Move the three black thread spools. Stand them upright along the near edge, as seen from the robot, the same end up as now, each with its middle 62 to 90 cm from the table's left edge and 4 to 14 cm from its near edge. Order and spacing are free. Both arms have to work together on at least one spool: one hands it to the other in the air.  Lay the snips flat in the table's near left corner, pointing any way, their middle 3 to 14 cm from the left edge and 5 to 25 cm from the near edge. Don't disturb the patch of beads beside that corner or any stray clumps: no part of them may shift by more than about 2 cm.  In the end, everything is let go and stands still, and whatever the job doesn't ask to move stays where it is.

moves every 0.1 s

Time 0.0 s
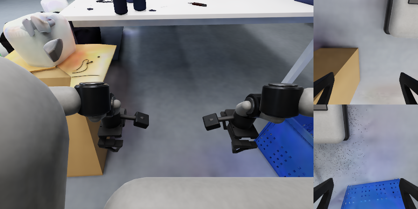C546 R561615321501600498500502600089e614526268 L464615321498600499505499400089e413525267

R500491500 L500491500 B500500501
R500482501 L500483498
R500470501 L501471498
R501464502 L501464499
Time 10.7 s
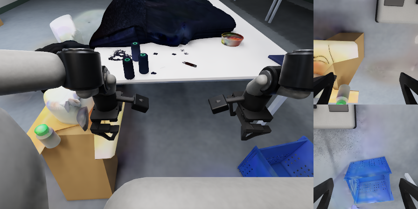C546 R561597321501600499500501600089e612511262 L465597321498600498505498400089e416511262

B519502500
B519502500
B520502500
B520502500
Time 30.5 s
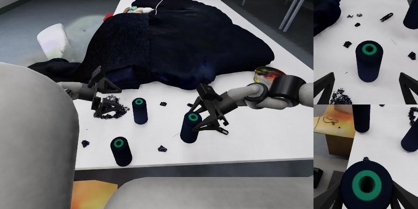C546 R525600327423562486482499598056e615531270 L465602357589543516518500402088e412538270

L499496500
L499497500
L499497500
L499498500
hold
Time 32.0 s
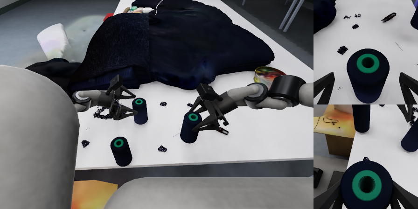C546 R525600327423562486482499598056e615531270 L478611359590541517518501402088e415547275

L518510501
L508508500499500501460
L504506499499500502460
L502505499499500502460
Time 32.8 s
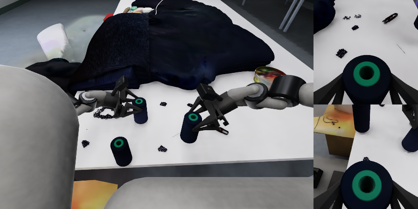C546 R525600327423562486482499598056e615531270 L482613360590541517518501402057e416548276

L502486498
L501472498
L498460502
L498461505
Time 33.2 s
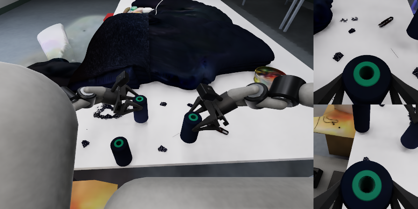C546 R525600327423562486482499598056e615531270 L483607357589542515517498402057e414544275

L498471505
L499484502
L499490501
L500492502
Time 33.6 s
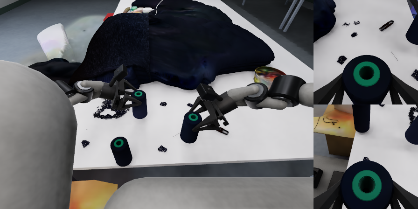C546 R525600327423562486482499598056e615531270 L482602358589543516518499402057e414540274

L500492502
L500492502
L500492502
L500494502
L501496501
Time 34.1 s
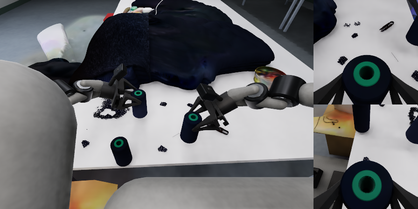C546 R525600327423562486482499598056e615531270 L482601358589542516518499402057e414540274

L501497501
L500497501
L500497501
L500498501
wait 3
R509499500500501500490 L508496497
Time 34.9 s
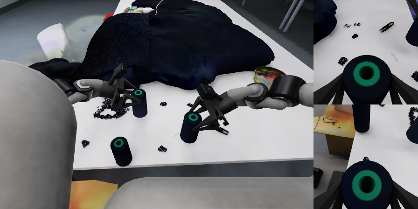C546 R525600327423562486482499598056e615531270 L482600359589542516518499402057e414540274

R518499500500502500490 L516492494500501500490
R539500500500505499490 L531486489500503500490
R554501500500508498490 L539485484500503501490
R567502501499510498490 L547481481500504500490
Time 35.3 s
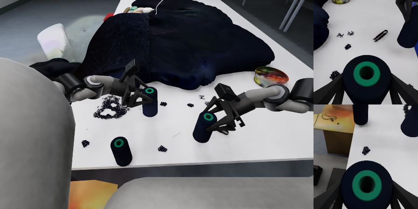C546 R540599327421561492488498599056e617525263 L496594354590542512514500401057e414537274

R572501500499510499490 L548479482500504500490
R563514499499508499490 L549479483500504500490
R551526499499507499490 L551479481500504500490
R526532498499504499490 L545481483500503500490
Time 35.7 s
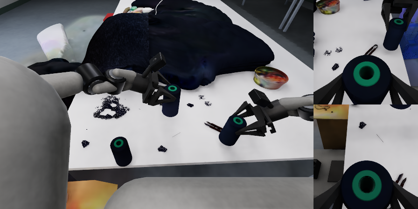C546 R561604327421561500498499600056e618521257 L513586348590542508509500400057e416535277

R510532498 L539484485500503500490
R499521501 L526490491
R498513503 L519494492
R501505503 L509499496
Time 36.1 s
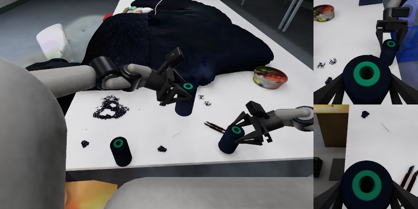C546 R563614325421561498498501600056e618527260 L524581344591542506506500400057e418535281

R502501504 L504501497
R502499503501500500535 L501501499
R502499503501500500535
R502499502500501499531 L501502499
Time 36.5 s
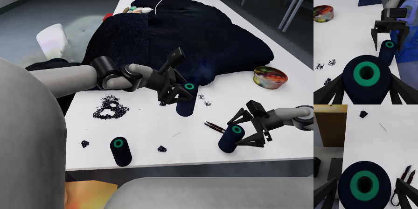C546 R564614326421561499499500600080e618527260 L525581343591542506506500400057e419535281

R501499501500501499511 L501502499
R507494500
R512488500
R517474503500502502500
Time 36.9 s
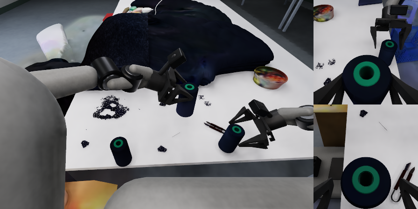C546 R566612326421561499500501600089e618526259 L525581343590542506506500400057e419535281

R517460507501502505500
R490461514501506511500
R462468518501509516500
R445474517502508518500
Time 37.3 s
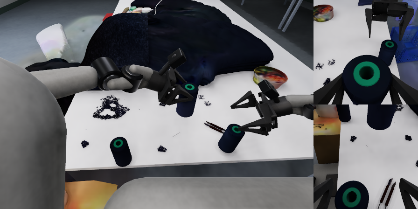C546 R559597332412546508508498600089e618523258 L525581343590542506507500400057e419536281

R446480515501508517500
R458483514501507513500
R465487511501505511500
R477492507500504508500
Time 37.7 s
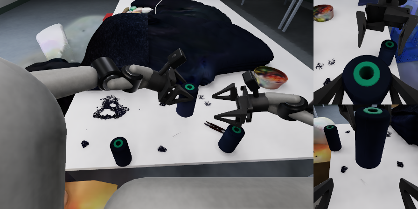C546 R543591338406530517517498598089e618527261 L525581343590542506507500400057e419536281

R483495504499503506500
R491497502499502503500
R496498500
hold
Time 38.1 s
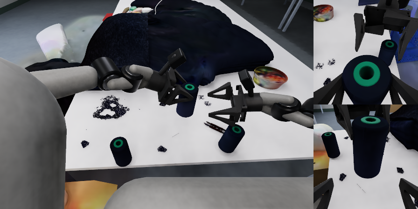C546 R540590339405526519519499598089e618529263 L525581343590542506507500400057e419536281

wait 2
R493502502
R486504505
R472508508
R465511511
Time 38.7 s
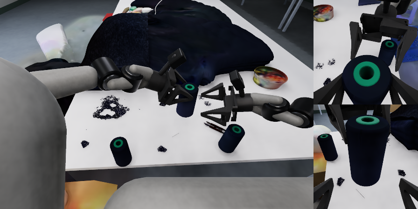C546 R533592341405526519520500598089e617533266 L525581343590542506507500400057e419536281

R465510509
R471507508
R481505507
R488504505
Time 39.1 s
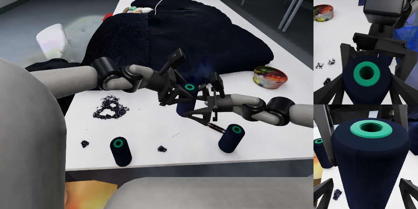C546 R522595343405525518519501598089e615540271 L525581343590542506507500400057e419536281

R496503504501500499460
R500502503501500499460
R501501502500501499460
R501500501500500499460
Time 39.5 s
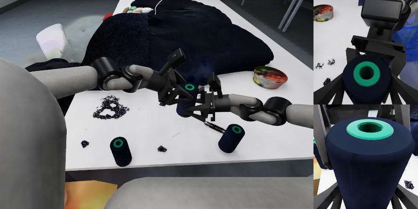C546 R521595343405525518519500598060e614541272 L525581343590542506506500400057e419536281

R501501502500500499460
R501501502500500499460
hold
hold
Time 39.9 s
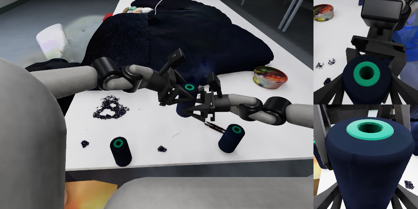C546 R521595343405525518519500598060e614541272 L525581343590542506507500400057e419536281

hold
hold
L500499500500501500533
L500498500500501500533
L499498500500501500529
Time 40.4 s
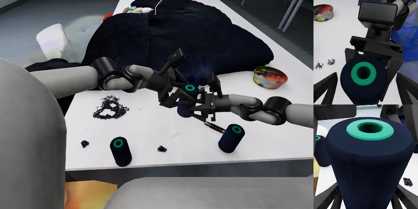C546 R522597344406527519520500598060e614541272 L525581343590542506506500400080e419536281

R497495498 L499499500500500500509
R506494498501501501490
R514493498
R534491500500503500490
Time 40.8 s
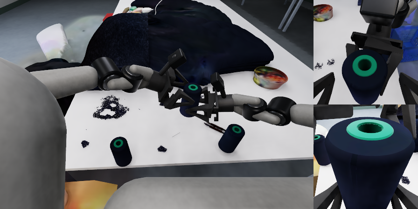C546 R526596344406527520521500598060e615539270 L525581343590542505506500400088e419535281

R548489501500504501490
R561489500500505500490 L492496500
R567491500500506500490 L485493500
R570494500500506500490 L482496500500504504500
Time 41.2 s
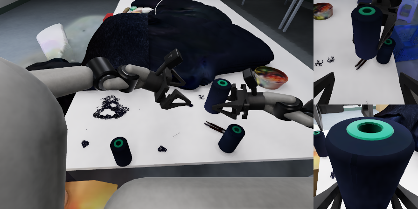C546 R549592345407526527528500596060e618530263 L522581342590543504505499400088e418534280

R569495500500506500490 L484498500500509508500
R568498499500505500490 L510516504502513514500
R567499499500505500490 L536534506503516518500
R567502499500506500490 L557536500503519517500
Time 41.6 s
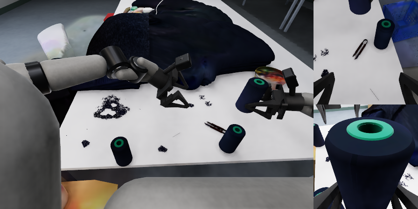C546 R577591345410526534535499594060e619526259 L527590344579561490487500401088e426536289

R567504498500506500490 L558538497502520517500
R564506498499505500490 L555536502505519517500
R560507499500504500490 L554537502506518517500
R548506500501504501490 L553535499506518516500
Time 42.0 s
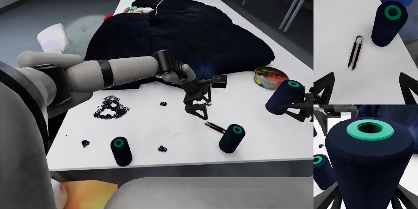C546 R604593345413528541543499590060e619529259 L548607345556579477462500408088e449543304

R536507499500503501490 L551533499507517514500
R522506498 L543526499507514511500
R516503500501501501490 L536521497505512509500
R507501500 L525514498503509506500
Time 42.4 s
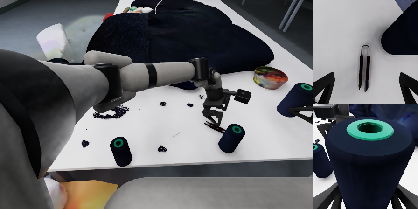C546 R613596345414527543545500589059e620534261 L561617346540589476448500415088e470545309

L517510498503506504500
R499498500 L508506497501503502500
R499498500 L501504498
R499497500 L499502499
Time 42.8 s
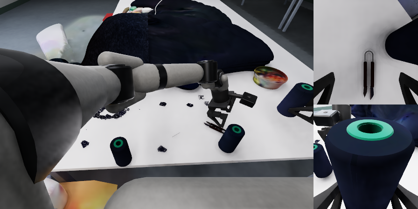C546 R613596345414527543545500589059e620534261 L566619346536590476444500417088e476546310

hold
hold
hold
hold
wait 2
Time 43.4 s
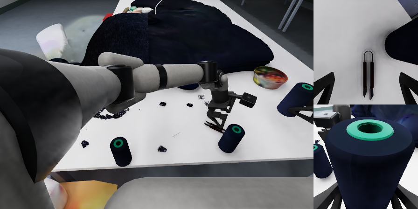C546 R613596345414526543545500589059e620534261 L565619346535590476444500417088e476546310

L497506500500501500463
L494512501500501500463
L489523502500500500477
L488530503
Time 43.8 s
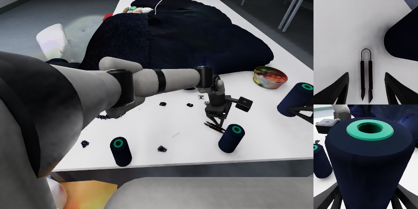C546 R613596345414526543545500589059e620534261 L563626346535590475442500419049e476549309

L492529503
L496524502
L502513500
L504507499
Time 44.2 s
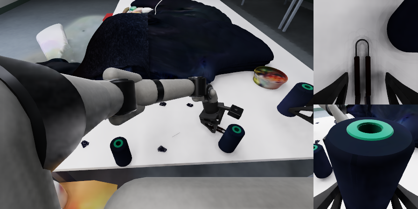C546 R613596345414526543545500589059e620534261 L561635346534590475442499418050e477553308

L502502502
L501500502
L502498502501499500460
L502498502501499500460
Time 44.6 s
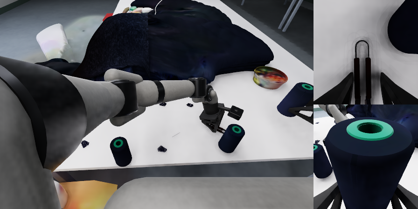C546 R613596345414526543545500589059e620534261 L561635346535590475442499418029e477554308

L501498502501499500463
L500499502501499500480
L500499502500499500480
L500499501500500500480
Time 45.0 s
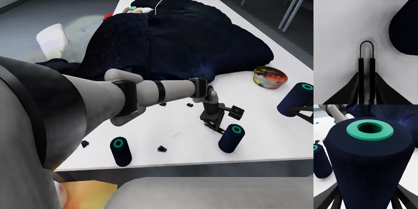C546 R613596345414526543545500589059e620534261 L562635346535590475442500418021e477553308

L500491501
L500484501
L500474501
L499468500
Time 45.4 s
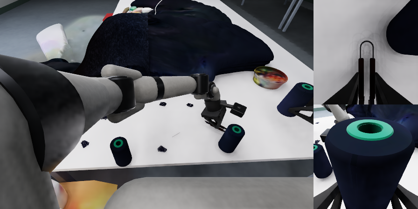C546 R613596345414526543545500589059e620534261 L562630346534591476442500419021e476551309

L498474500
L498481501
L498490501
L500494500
